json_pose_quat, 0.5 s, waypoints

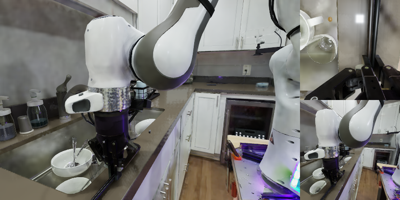R 438 258 18, 0 0 -100, -100 -1 0, 12. Camera 239 534 278, 35 -91 -23, -93 -36 0
{"arm": {"position": [0.438, 0.258, 0.018], "rotation": [0.000, 0.709, -0.705, -0.001], "gripper": 0.012}}

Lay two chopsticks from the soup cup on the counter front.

{"arm": {"position": [0.438, 0.257, 0.017], "rotation": [0.001, 0.709, -0.706, -0.001], "gripper": 0.028}}
